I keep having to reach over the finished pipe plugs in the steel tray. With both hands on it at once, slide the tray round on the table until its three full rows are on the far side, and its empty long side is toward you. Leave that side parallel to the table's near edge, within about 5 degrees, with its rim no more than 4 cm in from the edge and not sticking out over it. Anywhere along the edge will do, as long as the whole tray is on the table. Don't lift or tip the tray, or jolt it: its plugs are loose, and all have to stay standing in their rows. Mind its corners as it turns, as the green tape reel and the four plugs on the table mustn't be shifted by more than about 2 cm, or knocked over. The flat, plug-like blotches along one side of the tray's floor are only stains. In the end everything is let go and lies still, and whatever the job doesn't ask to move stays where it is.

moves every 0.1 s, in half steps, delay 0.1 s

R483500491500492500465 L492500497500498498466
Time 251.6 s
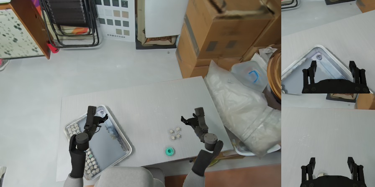C560 R579755353482559579597499523072e561749235 L436754357514556581598502482072e414748231

R469502482498486498466 L481502493500494498466
R450506474496476496477 L471504488500490496477
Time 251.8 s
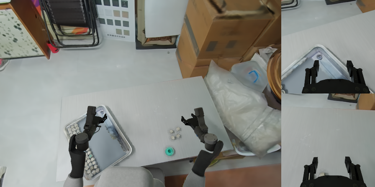C560 R577755352480559578597499526052e562749234 L435754357513556582599501483053e414748230

R437508469496470496494 L465506485500488494494
R458506475498480498500 L473504488500490496500
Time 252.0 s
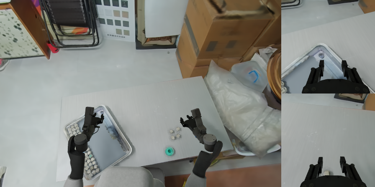C560 R571756349473560575594498535039e564749232 L432755355511556582599500487039e415748228

R456508475498480498500e538486471 L473506488498490498500
R443510468498472496500e552482468 L469508486500490496500e493494481
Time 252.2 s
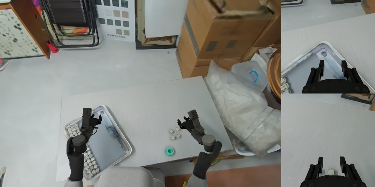C560 R566756347468560573591498541038e566748230 L430755354509557582600499490038e416748226

R447512468496474494500 L469508486500490496500e488494479
R445512468496474496500 L465510485498490498500
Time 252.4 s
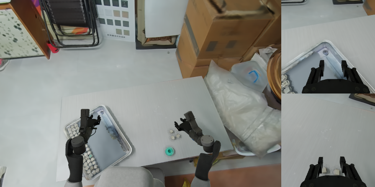C560 R561757344462562569587497550038e571746227 L427756353507557582600497494038e416747224

R437512467496470496500 L465510485500488496500
R444512470496474496500e547478484 L467510486500488496500
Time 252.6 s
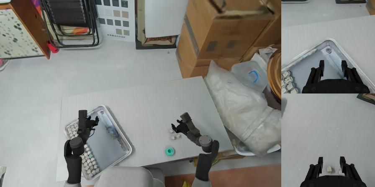C560 R555758341456563564581497558038e574745225 L424757352505557582600496497038e415747223

R444512470498474498500e553474486 L469512486498490494500
R441518464496470494500 L465512487500488494500e497494480
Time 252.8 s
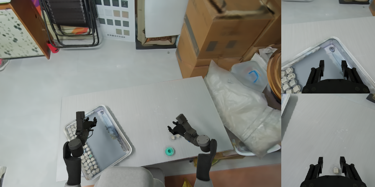C560 R549759338451564559575497566038e578743224 L421758350502557582600494501038e417747221

R445518468496474496500 L467512486500490496500e495492480
R446514470498474496500 L465516485498490498500
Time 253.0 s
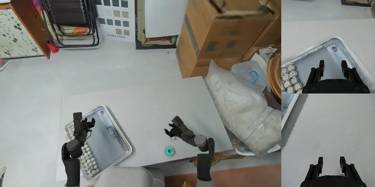C560 R543761334446565553568497573038e582741224 L417759349501557582600492505038e417746219

R441514466496472496500e543476509 L463516485498488496500
R446512470496474496500e547472513 L467518484498488496500
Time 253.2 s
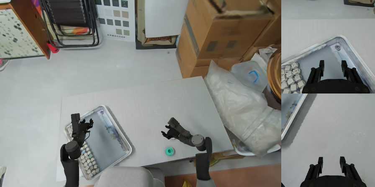C560 R538762331442566547561498579038e584740224 L414760348498557582599491508038e417746217

R448516470498472496500 L467518484498488496500
R439518466498470496500 L463518483498488494500e495492480
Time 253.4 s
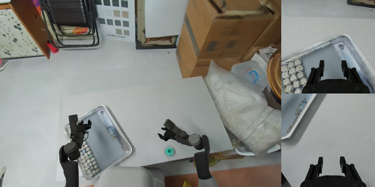C560 R532763328439568541553498585038e588737226 L411761346496558581599490512038e418746216

R446518470496474496500 L465516485500490496500e491492483
R446516470496474496500e530480532 L463518485498490498500
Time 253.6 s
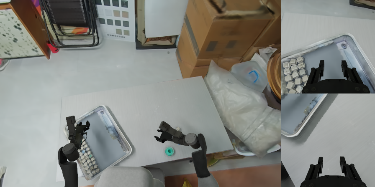C560 R526765325435569534544498590038e590736228 L408763345494558581598487516038e418745214

R441518468498472496500e533476538 L465522485498488496500
R450520470498474496500 L467520486500488496500
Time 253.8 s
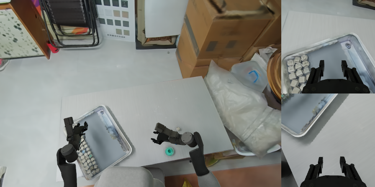C560 R520766322433570527536499593038e592735232 L404764344492558581597487519038e418745213

R448520470496474498500 L467520484498488494500
R443520468496472496500 L465522483498488494500e495494486
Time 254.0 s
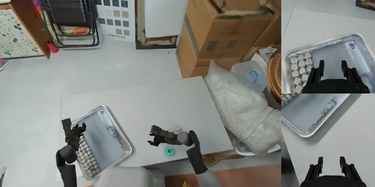C560 R515768318432570520527499596038e594734235 L401766343490559580596485523038e420745212

R446518470498474496500e510488549 L467520484498490496500e491492485
R444518470498472498500e510486553 L465522483498490498500
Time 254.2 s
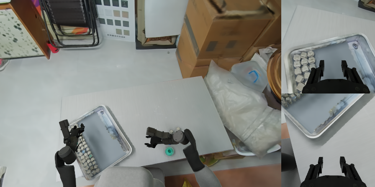C560 R509770315431571512517500599038e594734239 L398768341488559579595483527038e420744211

R445522468496470496500 L463522485500488496500
R446520470496474496500 L467522484498488496500
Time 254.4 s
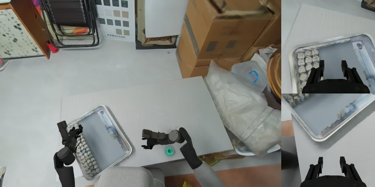C560 R504772312431572504507501600038e594733245 L395770340485560579594482530038e419744210

R444518472498474496500 L467522484498490496500
R441522468498472496500e486492561 L465522485500488494500e497496492
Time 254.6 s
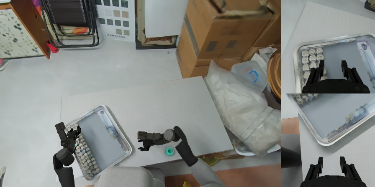C560 R498774309432573497498502600038e592733250 L392772338483560578592481534038e420744209

R446520470498474498500e490486561 L465522483498488496500
R450522470498474496500 L465522483498490496500
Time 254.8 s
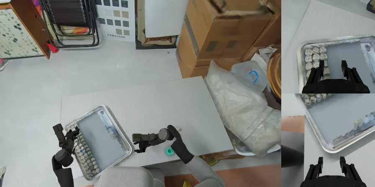C560 R492776306433573490488503599038e590733255 L388774337482561577590479538038e420744209

R441524468496472496500 L465524485500488496500
R446520470496472498500 L467524484498488496500
